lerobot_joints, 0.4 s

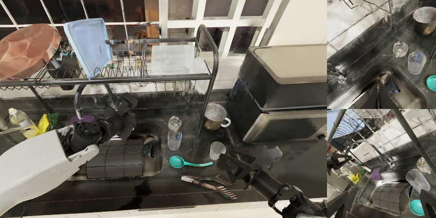R joints -23 -82 73 136 -91 32 -2, 385 -149 309, 77 64 -6, 46 -61 -64, 89. L joints 22 66 -40 -132 61 39 -22, 520 164 338, 76 -38 -53, -56 -79 -25, 2. Torso joints -119. Base. Head 0 49. Camera 158 59 786, 66 -1 -75, -1 -100 0
{"right_j1.pos": -22.6, "right_j2.pos": -82.2, "right_j3.pos": 72.5, "right_j4.pos": 136.3, "right_j5.pos": -90.8, "right_j6.pos": 31.6, "right_j7.pos": -2.0, "right_grip.pos": 99, "left_j1.pos": 22.4, "left_j2.pos": 65.8, "left_j3.pos": -40.5, "left_j4.pos": -131.9, "left_j5.pos": 60.5, "left_j6.pos": 39.4, "left_j7.pos": -21.8, "left_grip.pos": 2, "t1.pos": -119.1, "forward.pos": 0.0, "left.pos": 0.0, "turn_left.pos": 0.0, "pan.pos": 0.0, "tilt.pos": 48.9}

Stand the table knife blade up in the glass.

{"right_j1.pos": -22.6, "right_j2.pos": -82.2, "right_j3.pos": 72.5, "right_j4.pos": 136.3, "right_j5.pos": -90.8, "right_j6.pos": 31.6, "right_j7.pos": -2.0, "right_grip.pos": 100, "left_j1.pos": 23.7, "left_j2.pos": 59.2, "left_j3.pos": -45.5, "left_j4.pos": -130.3, "left_j5.pos": 60.5, "left_j6.pos": 36.6, "left_j7.pos": -28.8, "left_grip.pos": 0, "t1.pos": -119.1, "forward.pos": 0.0, "left.pos": 0.0, "turn_left.pos": 0.0, "pan.pos": 0.0, "tilt.pos": 48.8}
